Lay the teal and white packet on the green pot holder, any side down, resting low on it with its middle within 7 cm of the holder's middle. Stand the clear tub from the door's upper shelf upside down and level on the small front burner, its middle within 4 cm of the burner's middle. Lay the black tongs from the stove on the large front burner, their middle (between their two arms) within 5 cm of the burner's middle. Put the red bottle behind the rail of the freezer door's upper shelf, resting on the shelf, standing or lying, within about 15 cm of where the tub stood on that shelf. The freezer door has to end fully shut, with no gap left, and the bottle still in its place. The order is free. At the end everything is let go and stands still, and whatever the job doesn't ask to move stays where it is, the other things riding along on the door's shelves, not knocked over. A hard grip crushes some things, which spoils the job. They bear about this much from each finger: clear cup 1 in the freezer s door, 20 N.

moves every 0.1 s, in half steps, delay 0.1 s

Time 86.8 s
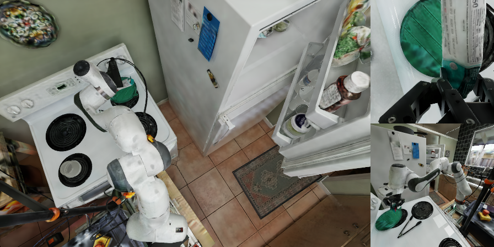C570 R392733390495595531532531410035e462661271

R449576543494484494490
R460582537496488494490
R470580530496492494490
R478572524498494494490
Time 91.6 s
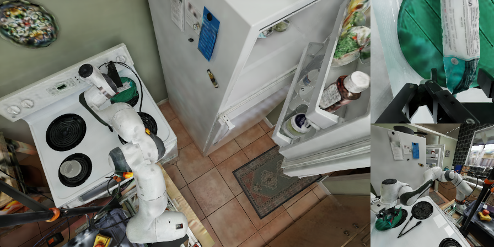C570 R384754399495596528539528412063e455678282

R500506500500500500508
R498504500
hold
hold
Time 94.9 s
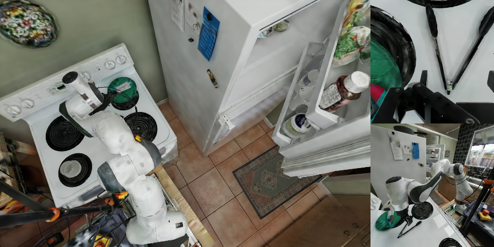C570 R379750359500600500448500415082e454660269

R504514486
R504512486
R504512486
R504506490
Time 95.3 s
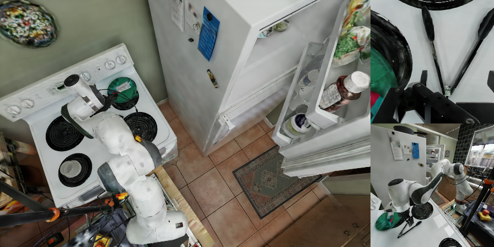C570 R379753358500600499448500415082e455660268

R502502492
R502496494
R502494496
R502494498
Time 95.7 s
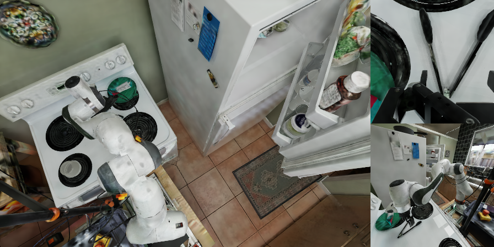C570 R379754357500600499448500415082e455659268

R502496498
hold
hold
hold
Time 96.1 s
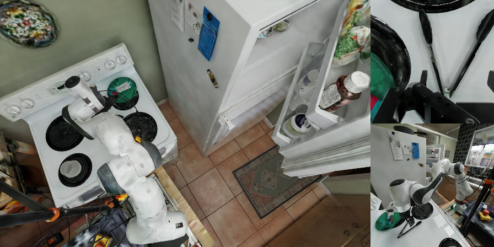C570 R380753357500600500446500416082e455659267

hold
hold
hold
R494524504500506500500
R492542506500510500500
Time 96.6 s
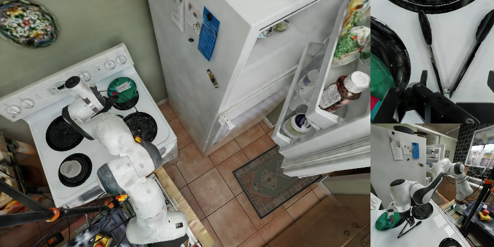C570 R380754356500600500445500416082e455659267

R490550508500510500500
R488556508500506500500
R488552510
R490546510
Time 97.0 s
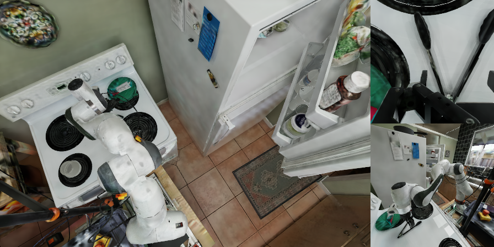C570 R380760356499600499442499419082e455660269

R490538510
R492534510
R492530510
R492526510
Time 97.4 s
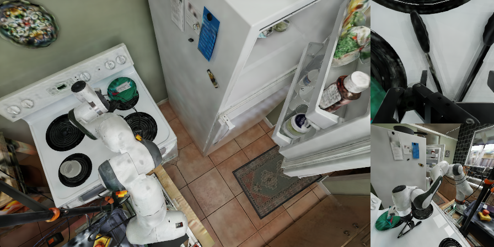C570 R379764356498600499441498419082e454662270

R494526510
R494526510
R494524510
R494520510504498496500
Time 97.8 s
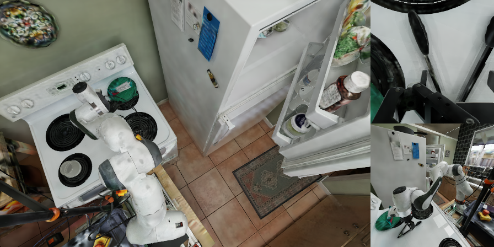C570 R379766356498600498441498419082e454662270

R494516512504498496500
R494512512504498494500
R496512512504498494500
R496512512504498494500
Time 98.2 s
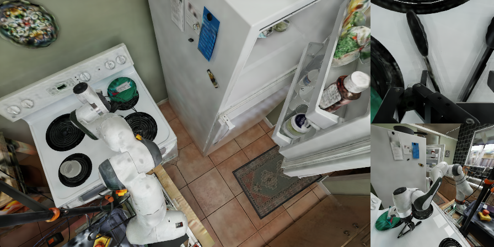C570 R379767356498600499441498419082e454662271

R494510512
R494506512502498498460
R496502510500500500460
R498498508500500500460
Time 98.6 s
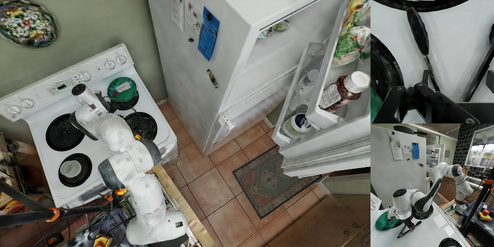C570 R378768357500600500442500419069e453663271

R500498504500500500460
R500500500498500500460
R502500496498500500460
R502502496498500500460
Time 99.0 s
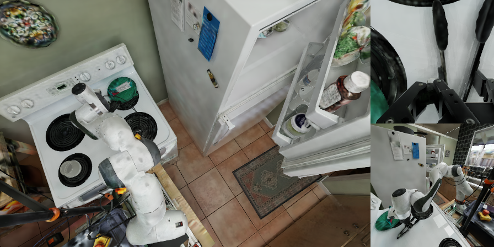C570 R378768358500600501441501419034e453664272

R502502494498500500466
R502500494498500500475
R502500494498500500477
R502500494498500500477
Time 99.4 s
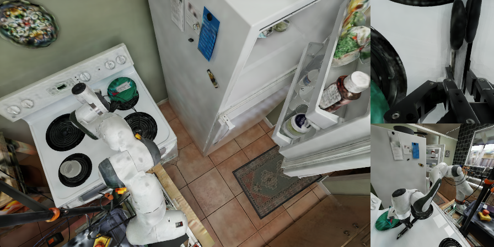C570 R378768358500600500441500419022e453664272

R502500494498500500477
R502500494
R502500494
R502500494
R502500496
R500500496
R500500496
R500500496
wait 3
R506456494
R512412492500504500490
R536404486500512500490
R558406483504520500490
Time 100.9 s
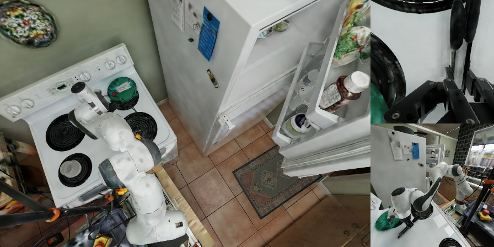C570 R379765356501600498440499420022e454662270

R576436475504528500490
R588466465504532500490
R593484459504534500490
R591490461508534502490
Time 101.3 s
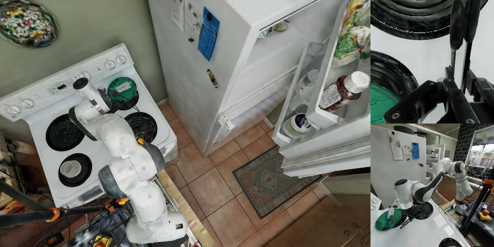C570 R389756353501600496431498428022e458655264

R590490463510536502490
R590488463510536500490
R592486463510536500490
R592484465510536500490
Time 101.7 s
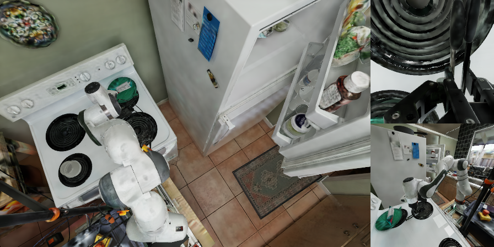C570 R404757347501600495419498442022e463648255

R592484467510536500490
R592484469512536500490
R586492471512534500490
R576496475512530500490
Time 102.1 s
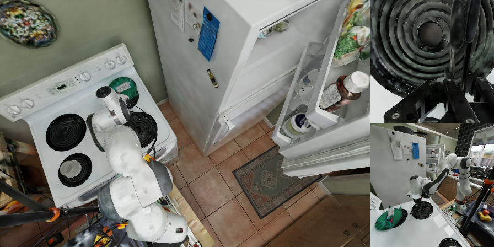C570 R417758341501600495410498456022e466643248

R560498481512524500490
R540508491510518500490
R522512498510512502490
R512516504510508502490
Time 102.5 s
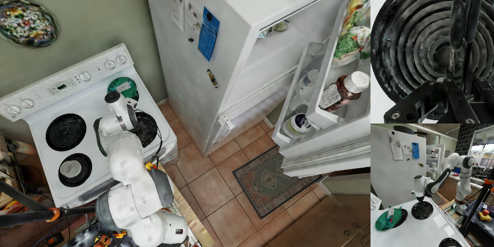C570 R424760337501600495407499464022e467641243

R506514508510506502490
R504512512510506502490
R504510514510504502490
R504506518510504502490
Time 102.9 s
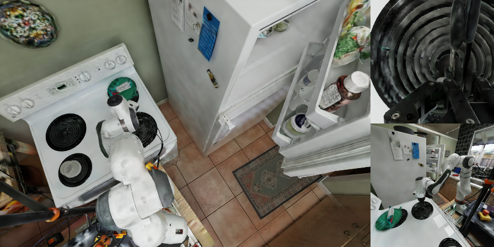C570 R425764336501600496406499466022e467641243

R502508520510504502490
R502510520510504502490
R500510522510502500490
R502504522508502500490
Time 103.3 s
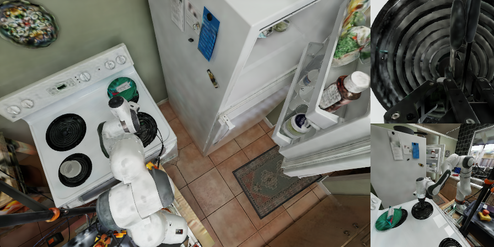C570 R425765336500600496406499466022e467641243

R502500522508502500490
R502498522508502500490
R502498522508502500490
R502498522508502500490
R502498520508500500490
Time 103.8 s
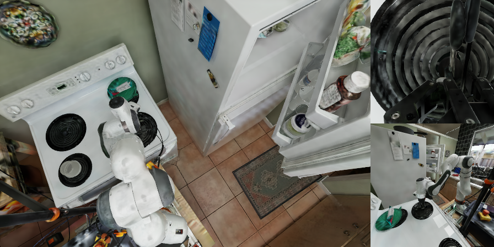C570 R425766336500600497406499467022e467641244

R502498514506500498490
R502498508
hold
hold
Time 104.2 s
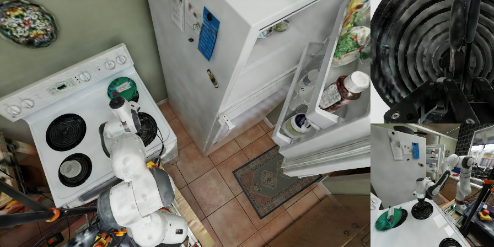C570 R425766338500600499405500467022e467642244

hold
hold
hold
hold
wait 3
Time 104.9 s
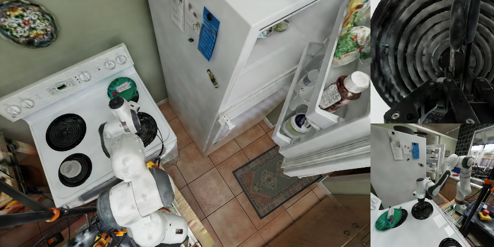C570 R425766338500600500406500467022e467642244

R500498500500500500540
R500498500500500500540
R500498500500500500540
R500498500500500500540
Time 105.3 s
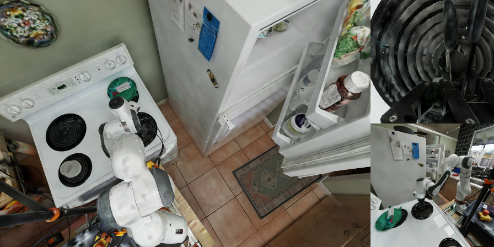C570 R425766338500600500406500467039e467642244

R500498500500500500540
R500498500500500500540
R500498500500500500531
R500498500500500500523
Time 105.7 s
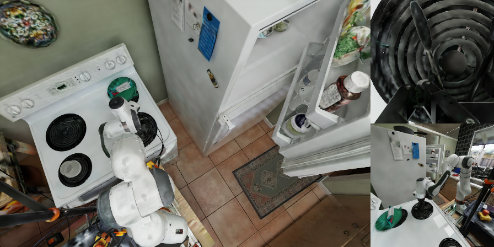C570 R425766338500600500406500467068e467642244

R500498500500500500515
R500498500500500500506
hold
hold
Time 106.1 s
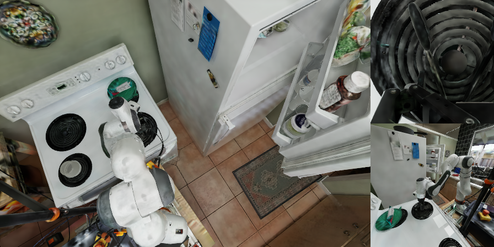C570 R425766339500600500406500467087e467641243

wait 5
R504454496
R510406494500502500500
R540376483500514500500
R566366467498526502500
R595382453498534504492
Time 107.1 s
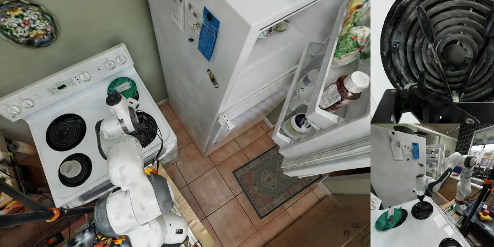C570 R428755339502600501404502471087e467639237

R609402445498540504492
R613420439498542504491
R611428435498544504500
R607430435498544504493
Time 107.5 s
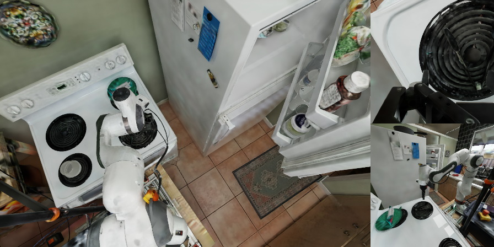C570 R446736333502600501400502493076e467636220

R605430435498546504500
R603430437498546504493
R601432439500546506500
R601432441500546506494
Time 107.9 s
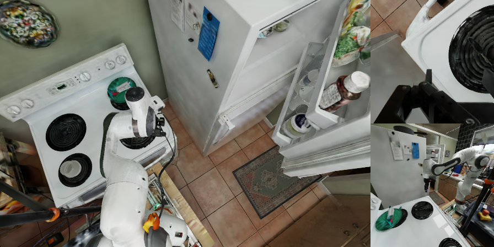C570 R461726327502600500401502512069e466635209

R599432441500546506500
R599432443498544506492
R597432445498544506500
R597430451500544506493
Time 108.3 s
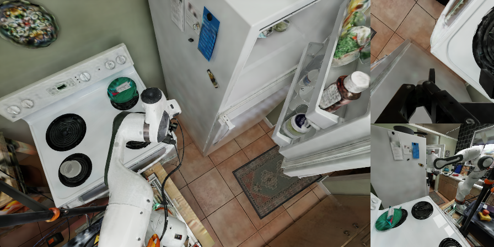C570 R478714319502600500406502534062e464636200

R597426455500546504500
R599424457498546504494
R601424459498544504500
R596430463498540502494
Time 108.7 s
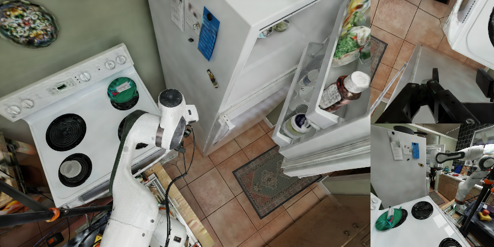C570 R495701311500600501418499557053e462638195

R594436465498538500500
R586444467496534500494
R582450469496532500500
R580454469496530500495
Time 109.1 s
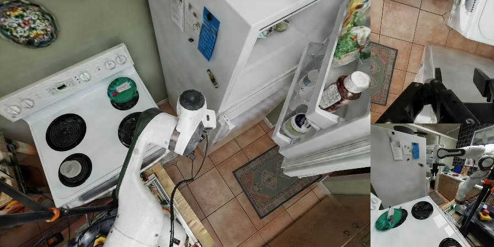C570 R507693306500600502429498570048e461638195

R580456469496530500500
R580460469496530500500
R582462469498528502500
R584464469498528502495
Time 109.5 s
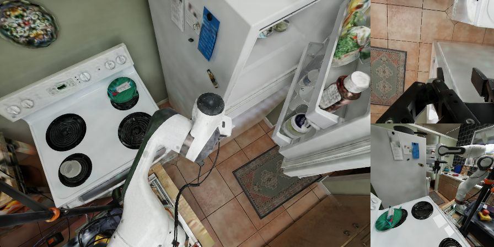C570 R518686300500600503440498580044e461638195

R584468467498528502495
R586470465498526502494
R584472465498526502500
R586474463498526502500
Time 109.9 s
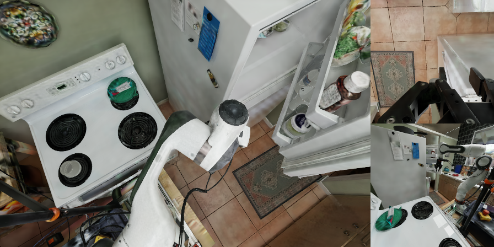C570 R532680293500600505454496589036e461637196

R586476463498526502500
R587480461498524502494
R587482461498524502494
R587484459498524502494
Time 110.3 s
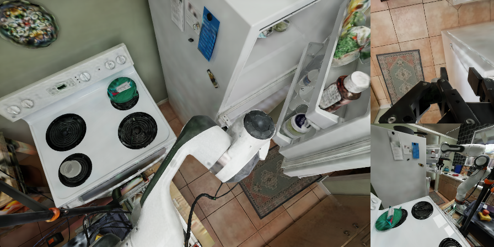C570 R544676286500600507466494594030e463637198

R587486457500524502500
R587488455500522502495
R587490455500522502500
R587492455502522502495
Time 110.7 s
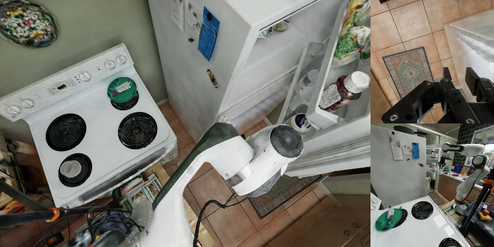C570 R554674279501600509476491597027e464637199

R587494455502520502500
R589494455502520502500
R591494457502520502500
R593494459504520502495
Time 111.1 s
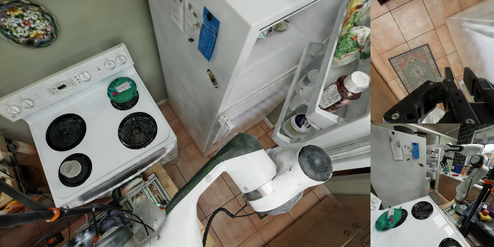C570 R565673270501599511488489599023e467636201

R593496459504518502495
R593494461506518500494
R594494463508518500500
R594494465508518500495
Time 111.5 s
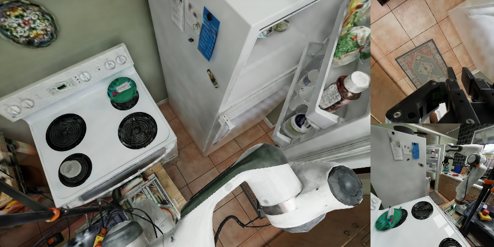C570 R578672260503599512501488599015e471636204

R594494465510518502500
R596494467510516502495
R598492467510516502500
R600492465510516500500
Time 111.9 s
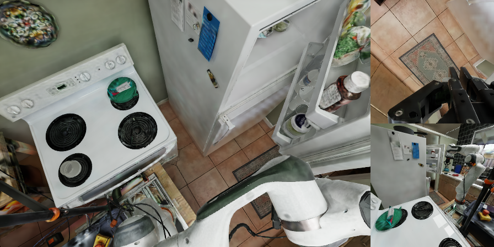C570 R588671252504599515512485598011e476635206

R600494465510516500500
R600494463510516500495
R603494461508514500495
R598494463508514500494
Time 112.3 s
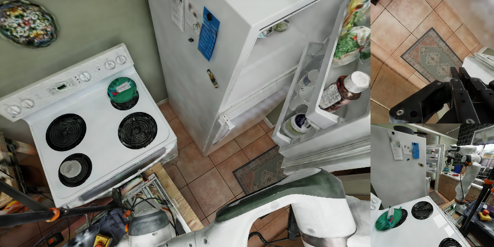C570 R601670244506598518524481595004e484636211

R588496469506512500500
R576498477506508502500
R554500489
R546500493504500502500
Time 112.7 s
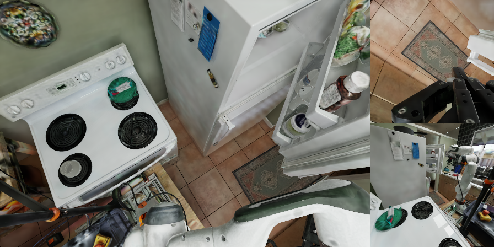C570 R611669238508598520532478592002e491637214

R542500495504500502500
R538498492504500502490
R536500492504500502497
R534502494
